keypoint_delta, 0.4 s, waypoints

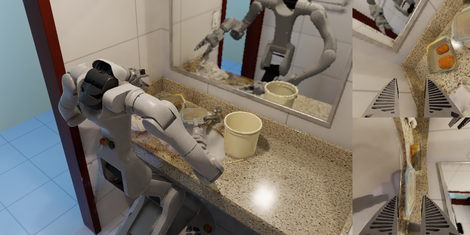R 110 1057 1469, -2 13 99, -1 -99 13, 59. L -182 866 1676, 36 53 77, 20 76 -62, 72. Camera 1087, 0 56 83, 100 0 0

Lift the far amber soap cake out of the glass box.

R504482493501506498502497500 L501500500499497501501504496
